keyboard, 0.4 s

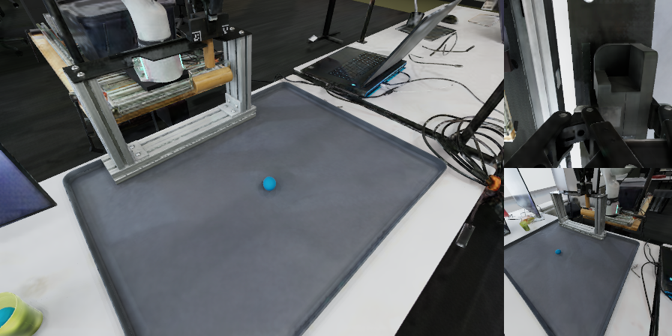R -106 183 649, -1 100 2, 62 2 -79, 44. Camera 487, 1 72 69, 100 -1 0

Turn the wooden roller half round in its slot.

> x40
